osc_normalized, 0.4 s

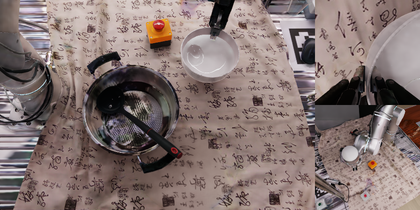R 544 181 92, -6 -19 -98, -28 -94 20, 7. Camera 361 -347 832, 0 36 -93, 100 0 0

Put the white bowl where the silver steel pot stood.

[0.183, -0.583, -0.003, 0.005, -0.001, 0.177, 1.00]
